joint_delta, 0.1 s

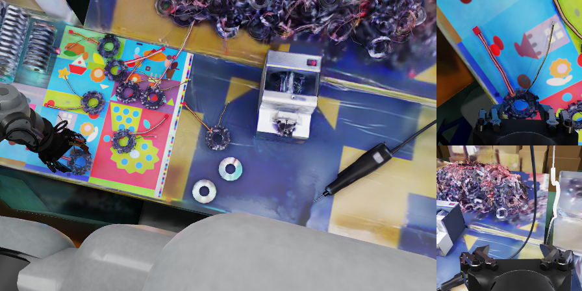R joints 84 -75 -85 116 4 -30 -78, 297 -463 269, 78 28 -57, 34 -94 0, 89. L joints 80 -11 -4 -99 -161 19 -51, 190 386 33, -13 -23 -96, 87 -49 0, 60. Camera 108 12 1133, 18 4 -98, 23 -97 0

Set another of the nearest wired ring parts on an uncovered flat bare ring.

L516540491473475491513487
